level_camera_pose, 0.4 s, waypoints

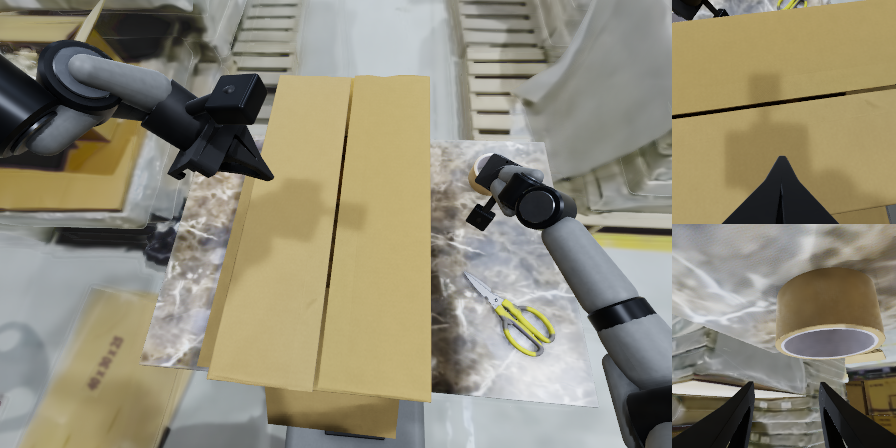R 329 633 379, 42 74 52, -78 0 63, 41. L -113 342 222, 62 77 -17, -25 -1 -97, 0. Camera 729, -6 91 40, 100 7 0
R582658345542574552422500563041 L472585305562577483475499403000

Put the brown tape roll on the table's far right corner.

R590672353543574552423500563042 L472586305
